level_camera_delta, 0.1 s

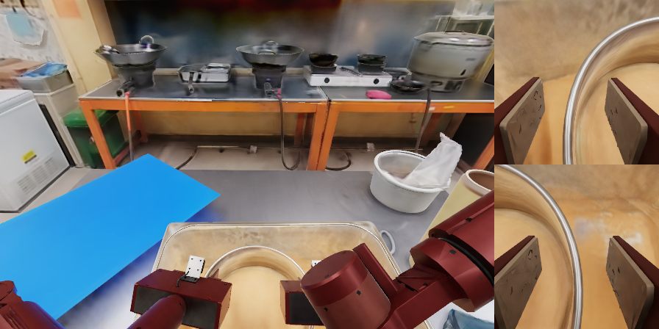R 127 466 249, 2 76 65, 100 -1 -3, 39. L -90 469 273, 15 65 75, 98 0 -20, 37. Base. Camera 615, 0 57 82, 100 1 0

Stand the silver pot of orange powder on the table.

R499522499500500500492 L500522501500500500493
